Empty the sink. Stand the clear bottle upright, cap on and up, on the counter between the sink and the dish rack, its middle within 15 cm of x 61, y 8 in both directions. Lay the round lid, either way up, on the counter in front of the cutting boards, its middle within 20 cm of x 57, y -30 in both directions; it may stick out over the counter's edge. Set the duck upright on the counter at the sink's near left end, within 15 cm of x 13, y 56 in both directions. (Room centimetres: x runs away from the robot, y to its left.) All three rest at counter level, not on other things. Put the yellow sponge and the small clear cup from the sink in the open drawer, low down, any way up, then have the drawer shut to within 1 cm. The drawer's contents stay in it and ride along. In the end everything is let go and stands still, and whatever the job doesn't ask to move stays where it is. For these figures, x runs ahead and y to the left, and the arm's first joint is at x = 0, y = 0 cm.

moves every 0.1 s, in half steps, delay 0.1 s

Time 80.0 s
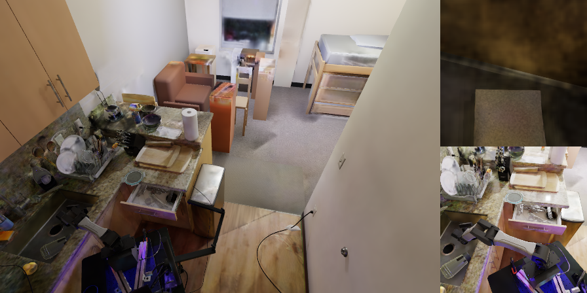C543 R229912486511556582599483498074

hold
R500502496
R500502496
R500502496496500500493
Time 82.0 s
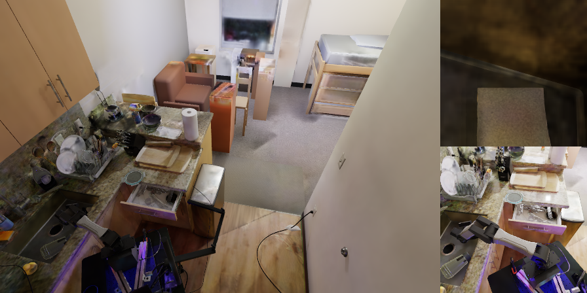C543 R231904483513560579598479500057

R482340503509504520490
R516338497505504514490
R538342508503504512490
R545348518503504514490
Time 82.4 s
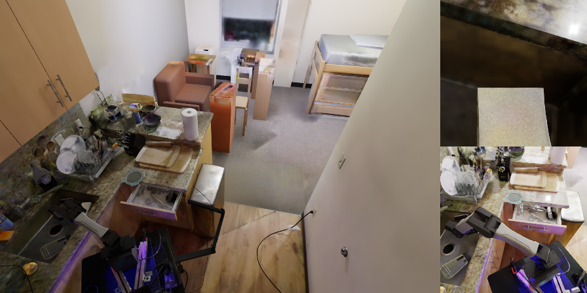C543 R233884480512560579598480500056

R552376531503506516490
R558402539501506512490
R560424537501506510490
R558440535501504510490
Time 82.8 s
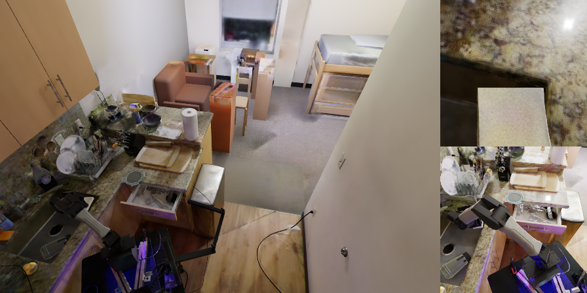C543 R245868482515563576598480498056

R560446531501502510490
R558446535503502514490
R554446541505504516490
R550448545507504518490
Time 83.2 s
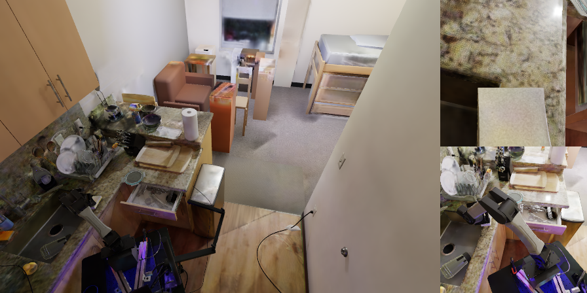C543 R260866483520568571597475497056

R550452547507504518490
R552458547507502518490
R554464547507502516490
R555466549509502516490
